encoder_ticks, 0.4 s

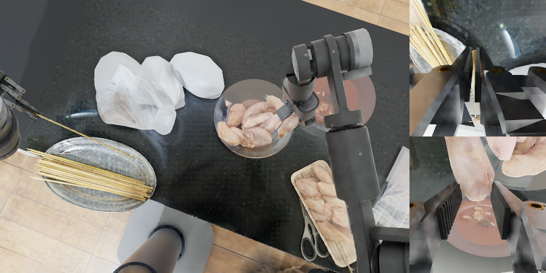R joints -22 88 40 -46 29 102 -112, 634 -255 95, 10 -28 -96, 65 75 -15, 31. L joints -155 -111 18 -86 58 128 -32, 393 394 107, -16 -51 -85, 99 -6 -15, 3. Camera 371 -88 832, 16 6 -99, 35 -94 0
1794,3045,2509,1524,2379,3208,778,31,283,783,2254,1064,2703,3501,1682,3

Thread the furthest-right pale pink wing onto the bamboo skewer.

1792,3043,2510,1522,2381,3208,778,19,287,787,2287,1095,2678,3510,1653,0
